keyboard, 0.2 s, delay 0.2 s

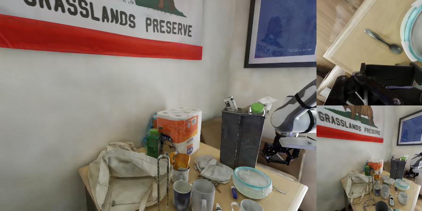R 598 440 727, 0 99 11, -99 -1 17, 82. Camera 575, 0 21 98, 100 -1 0

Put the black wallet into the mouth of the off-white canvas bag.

> a48 r17 s20 q5 j2 x40
